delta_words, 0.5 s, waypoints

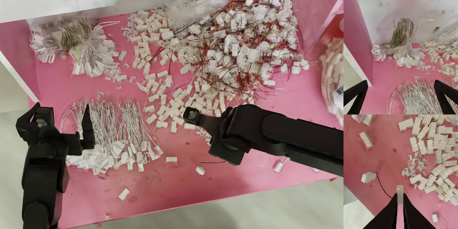R 105 990 275, -17 98 9, 39 -1 92, 8. L -223 935 333, 5 34 94, 100 0 -5, 99. Camera 1053, 0 95 33, 100 0 0

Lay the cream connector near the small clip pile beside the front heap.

R left 136 near 83 cw 20 tipleft 2 close 4 L right 1 down 2 near 1
